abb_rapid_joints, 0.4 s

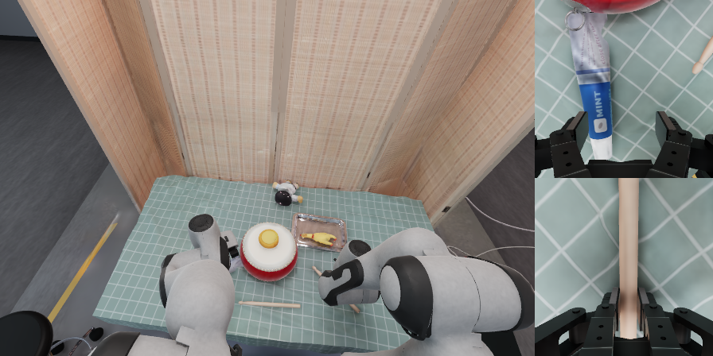R joints -12 5 12 -166 -6 171 96, 339 -239 21, 0 0 -100, -70 71 0, 15. L joints 33 -26 -44 -166 -34 143 33, 331 221 125, 1 -3 -100, -85 -53 1, 58. Camera -51 50 1059, 68 1 -73, 5 -100 4
T_ROB_R: MoveAbsJ [-12.3,5.3,12.3,-166.1,-5.8,171.3,96.2], vmax, fine, tool0;
T_ROB_R: g_MoveTo 14.7;
T_ROB_L: MoveAbsJ [33.0,-25.8,-44.0,-166.5,-33.6,143.0,33.0], vmax, fine, tool0;
T_ROB_L: g_MoveTo 57.8;

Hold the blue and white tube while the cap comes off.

T_ROB_R: MoveAbsJ [-12.6,3.0,13.5,-166.5,-2.3,169.4,93.6], vmax, fine, tool0;
T_ROB_R: g_MoveTo 0.0;
T_ROB_L: MoveAbsJ [40.6,-20.9,-45.9,-165.2,-28.5,147.2,29.2], vmax, fine, tool0;
T_ROB_L: g_MoveTo 60.5;
